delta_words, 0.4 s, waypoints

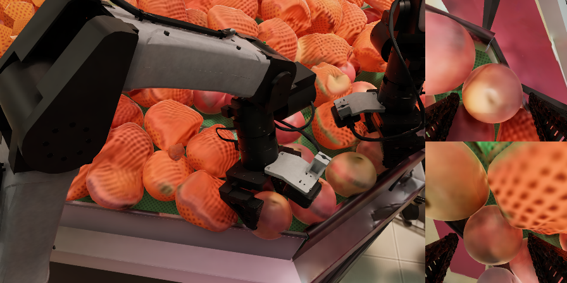R 295 495 385, 5 98 -17, 4 17 98, 94. L 73 504 270, 16 92 -37, -62 -20 -76, 94. Camera 548, -3 78 63, 100 3 0

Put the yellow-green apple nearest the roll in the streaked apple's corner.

R right 4 down 7 near 1 tipaway 0 close 8 L down 8 tipaway 1 ccw 1 close 8
